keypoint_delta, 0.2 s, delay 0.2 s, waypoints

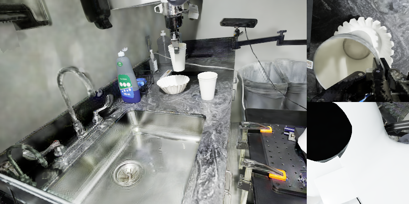R 85 182 844, 4 97 22, -19 22 -96, 5. Camera 412, -7 46 89, 99 14 0

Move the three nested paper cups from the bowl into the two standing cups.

R559486432502500497503498505
